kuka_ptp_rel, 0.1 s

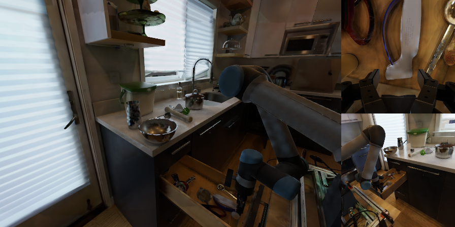R joints -198 -19 142 -213 -90 -30, 317 36 -269, 0 -1 -100, 20 -98 1, 60. Camera 255 604 367, 62 -70 -34, -75 -66 1

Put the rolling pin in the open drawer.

PTP_REL {A1 0.00, A2 -0.67, A3 0.35, A4 0.30, A5 0.00, A6 0.00}
GRIP(59.4)
